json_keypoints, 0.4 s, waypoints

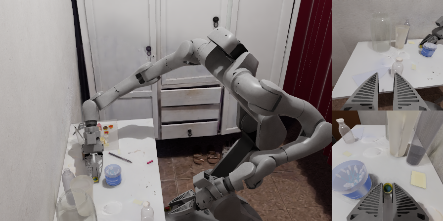R 550 -184 25, 18 68 -71, 97 -26 0, 24. L 339 230 139, 76 -35 -55, -42 -91 0, 41. Base. Camera 775 1145 1299, -34 -75 -56, -91 41 0
{"right": {"points": [528.3, -266.1, 109.9, 528.9, -178.2, 25.2, 571.6, -189.5, 25.3]}, "left": {"points": [248.3, 272.2, 204.8, 326.4, 202.6, 138.5, 352.0, 258.3, 138.5]}, "base": [0.0, 0.0, 0.000]}

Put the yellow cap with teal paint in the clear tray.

{"right": {"points": [493.9, -332.3, 177.5, 519.4, -242.7, 99.6, 553.4, -259.7, 100.4]}, "left": {"points": [248.4, 272.0, 205.1, 326.2, 202.0, 138.6, 352.2, 258.8, 138.6]}, "base": [0.0, 0.0, 0.001]}
